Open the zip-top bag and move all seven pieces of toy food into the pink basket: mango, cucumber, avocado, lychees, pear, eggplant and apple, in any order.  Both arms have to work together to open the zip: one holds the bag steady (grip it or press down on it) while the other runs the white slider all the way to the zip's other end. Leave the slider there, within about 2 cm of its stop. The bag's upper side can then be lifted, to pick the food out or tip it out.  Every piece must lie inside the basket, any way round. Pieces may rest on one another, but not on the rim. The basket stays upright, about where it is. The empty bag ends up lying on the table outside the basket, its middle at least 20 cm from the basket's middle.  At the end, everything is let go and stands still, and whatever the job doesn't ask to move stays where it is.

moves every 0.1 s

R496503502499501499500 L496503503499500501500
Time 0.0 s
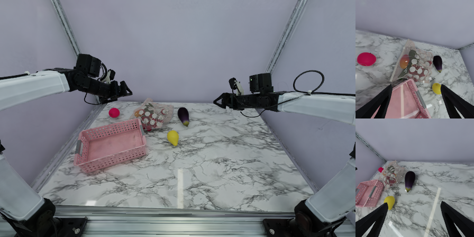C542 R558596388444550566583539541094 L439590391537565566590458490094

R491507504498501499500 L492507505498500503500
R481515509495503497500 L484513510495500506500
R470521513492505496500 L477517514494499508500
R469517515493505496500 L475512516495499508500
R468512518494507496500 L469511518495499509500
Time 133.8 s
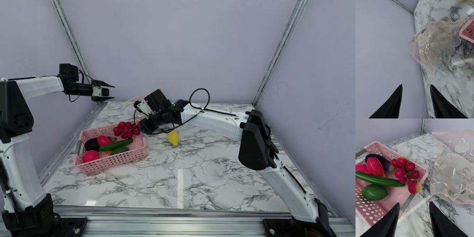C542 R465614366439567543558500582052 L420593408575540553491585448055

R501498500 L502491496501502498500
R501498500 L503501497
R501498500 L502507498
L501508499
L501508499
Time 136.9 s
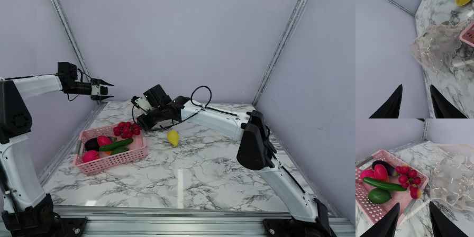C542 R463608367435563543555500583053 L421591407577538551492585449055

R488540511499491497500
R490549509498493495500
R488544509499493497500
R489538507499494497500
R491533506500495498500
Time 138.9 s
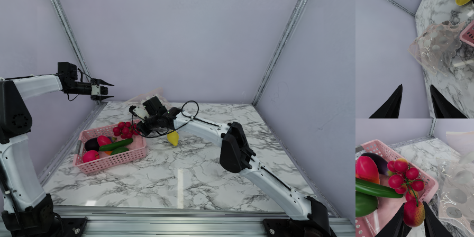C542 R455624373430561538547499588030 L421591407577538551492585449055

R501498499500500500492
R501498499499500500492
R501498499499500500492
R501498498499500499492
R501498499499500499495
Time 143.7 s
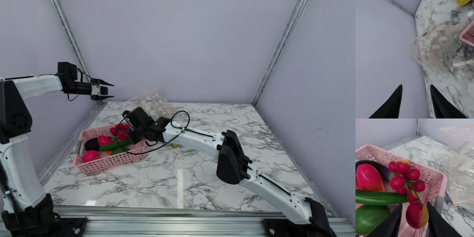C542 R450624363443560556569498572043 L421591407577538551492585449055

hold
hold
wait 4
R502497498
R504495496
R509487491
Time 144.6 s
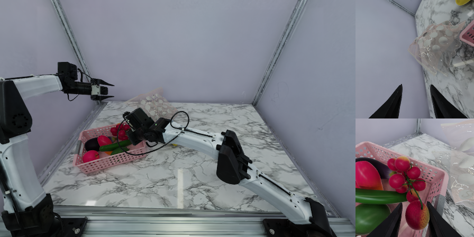C542 R451625363444561556569498572043 L421591407577538551492585449055

R514473487
R524465484499500499500
R529459483499500499500
R535458490497500498514
R541459496495500497514
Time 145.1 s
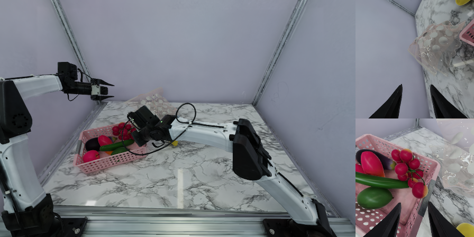C542 R460621357448567553569496573052 L421591407577538551492585449055

R534463500495500498509
R540474503493500496515
R546482506491500493515
R549489504489499491510
R551488503489499490514
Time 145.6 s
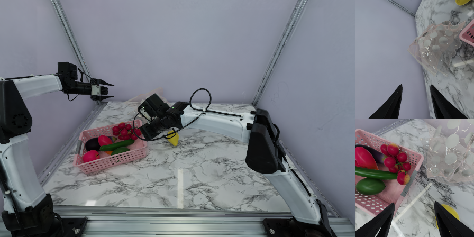C542 R472616360453574548570498571071 L421591407577538551492585449055

R552485501489498490514
R550485499489497490509
R550488498488496489509
R548491498488496489508
R542490498490496491506
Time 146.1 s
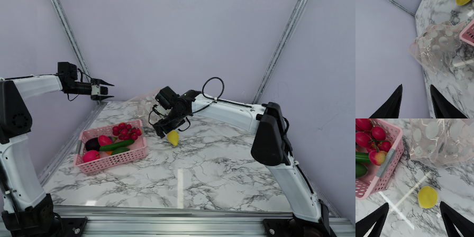C542 R490618363466587537572498570091 L421591407577538551492585449055

R528486497493496495500
R522488496494495496500
R517488496495495497500
R515490498496496497500
R516494499496497496500
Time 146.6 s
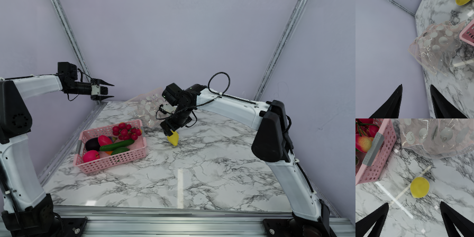C542 R499618363473592529571499570092 L421591407577538551492585449055

R514497500496497496500
R512500499496497497500
R511504499495497497500
R511508499495497496500
R511509499495497496500
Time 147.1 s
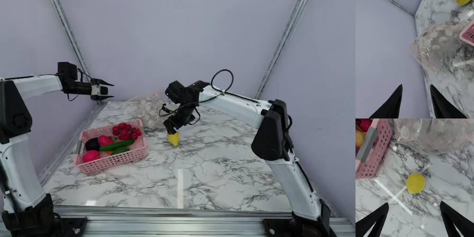C542 R503617364476593526571499570092 L421591407577538551492585449055

R508508500496497497500
R506505499496497498500
R503503499497497499500
R502501499498497499500
R502501498498497499500
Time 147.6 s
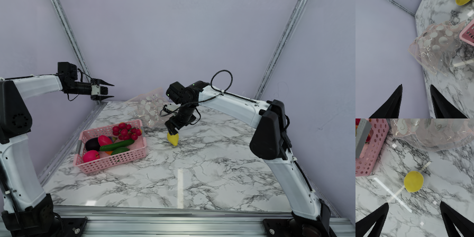C542 R505618364477594524571499571092 L421591407577538551492585449055

R501501498498497499500
R501501499
R501502499
R502502499
hold
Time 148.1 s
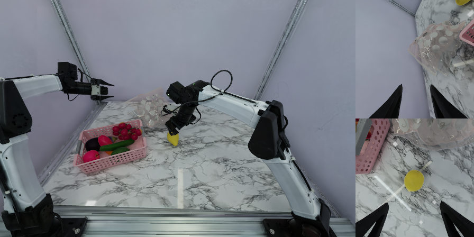C542 R505618364477595522569499572092 L421591407577538551492585449055

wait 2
R503497498501500501500 L502501499499498501500
R506493496501500502500 L505501497497496501500
R514483492503498505500 L511501493493492502506
R519464489507497509500 L517500488490488502506
R522443489512495514500 L523499482487485502509
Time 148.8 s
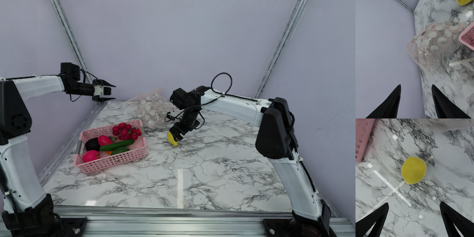C542 R510625360482597516568501573092 L422594407574543553493582443060

R520430491515494518500 L524495481486482503506
R513439495514494517500 L516494486489483503500
R515453492513494516500 L513498486487482503506
R519466489512493515500 L512505484484480503506
R518477487509494513500 L508509484484482502500
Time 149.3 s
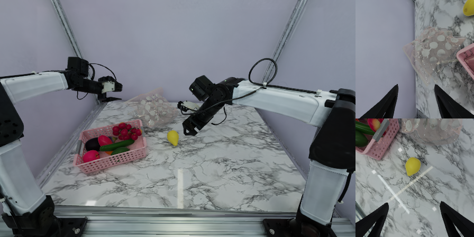C542 R521608354466590525563502577092 L433591402562553558501573432071

R521471487512493515500 L510508482484482502506
R520465488514492518500 L512507481484482502505
R522470485514491517500 L511506481485482503500
R524469484514491518500 L511505481485481503505
R523468484515490519500 L512502481485481503505
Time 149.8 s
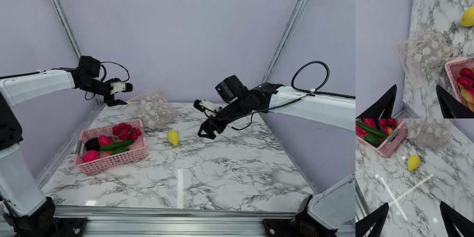C542 R534601347451582531558504581092 L441594396550566556511560420078

R518475485513491516500 L507497484488483503500
R518475484513490516500 L510493484488481503506
R518475483514490516500 L512492482486479503506
R516480485511491514500 L517495479484476504509
R512481487510492512500 L520499478481475504506
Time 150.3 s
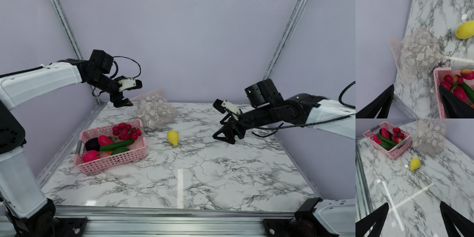C542 R545595341438570535552503585092 L449590390537575554524549416089

R501483493508493509500 L520511478480474503507
R496491495506494506500 L517522479478472503500
R495496497504496504500 L515530479478471501500
R496496498504497504500 L515527481481471499500
R496496499503498504500 L517524483484471497500
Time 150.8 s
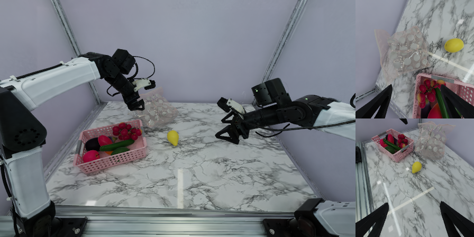C542 R545593340434566535548502588092 L461594383525586545547530417094

R497495499503498504500 L520523484485470495500
R497495499503499503500 L524522485486470494500
R498495500503499502500 L525522485486470494500
R499496500 L525523485486470494500
L525522485486469495500
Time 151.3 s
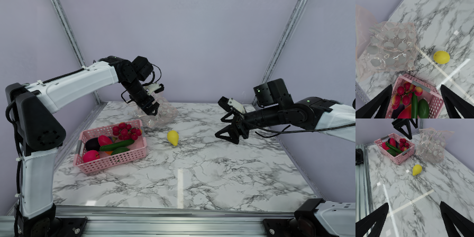C542 R544592340431563536547501588092 L473599377520591538572513431094

L524522485487470495500
L522521485487471496500
L521522483487471496500
L522522484487470496500
L521524485486470496500
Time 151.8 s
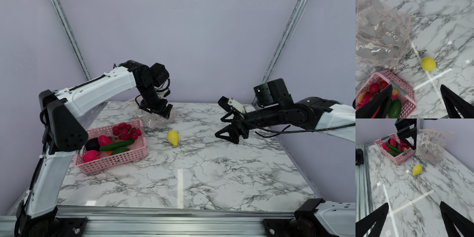C542 R544592340431563536547501588092 L484604372518593531588499453094

L519527486486471496500
L510523489489478498500
L506523489489479498500
L505520491490481498500
L508520493491482497500
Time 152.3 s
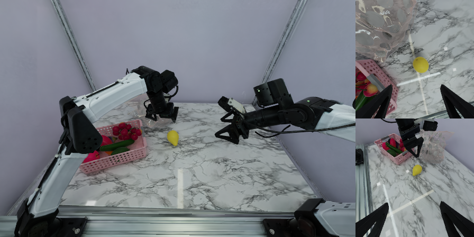C542 R544592340431563536547500588092 L490611369516596524598489481094

L508521493491484497500
L506521493492487498500
L506518493493489499500
L506517494494490499500
L505517495494492500500
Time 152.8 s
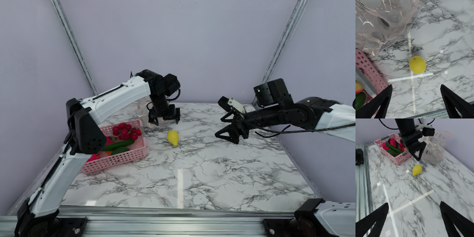C542 R544592340431563536547501588092 L493615367516597520599484497094

L505517496494492500500
L505515496495492500500
L502513496496494501500
L500511495496496501500
L499510496497498502500
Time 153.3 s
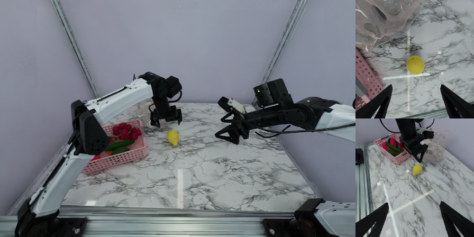C542 R544592340431563536547501588092 L495617367517597518598482504094

L499510496497499502500
L498509497498500503500
L498509497498500503500
L498509497498500503500
L498507497
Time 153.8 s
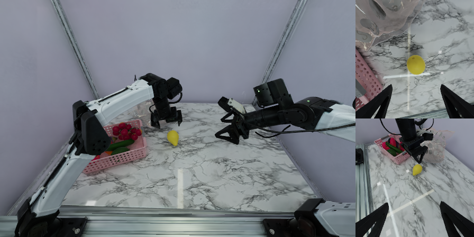C542 R544592340431563536547501588092 L495618367516597517598483505094

L499503498
hold
hold
hold
L500499501
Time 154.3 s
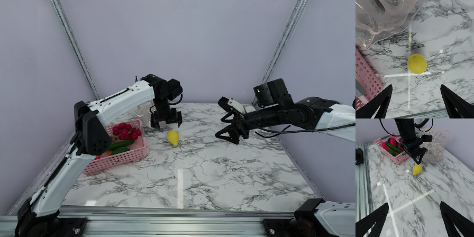C542 R544592340431563536547501588092 L494619366515598515599484505094

L500499502
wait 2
L501503502
L503507502501499499500
L505516503500498499500
L507525504500497499500
L509529506501496498500
L511532508501496498500
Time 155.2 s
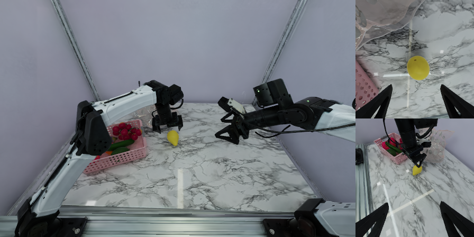C542 R544592340431563536547501588092 L495627366514598514599485508094

L510524507501497498500
L509521509502498497500
L507523507
L505525506
L505520504
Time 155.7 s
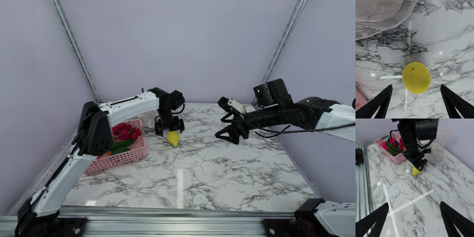C542 R544592340431563536547501588092 L498634368516598516598483510094

L504519504
L503518503
L502519502
L501520501
L501518500
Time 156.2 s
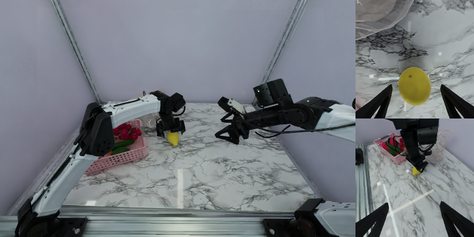C542 R544592340431563536547501588092 L499637369516597517598482510094

L500517500
L501517501
L501515500499500501495
L500513499499500501495
L499511499499500501492
